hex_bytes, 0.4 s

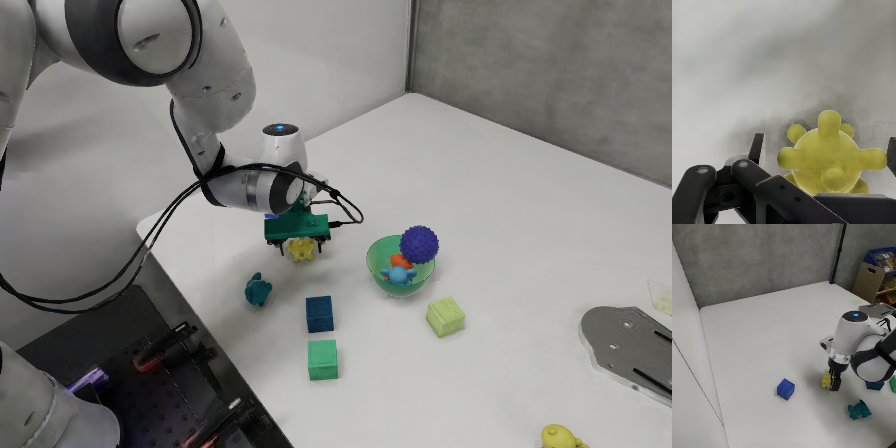R -119 695 653, 1 100 0, -100 1 -5, 88. Camera 725, -3 68 73, 100 5 0

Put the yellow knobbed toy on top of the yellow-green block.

8018007F97E98157FE742
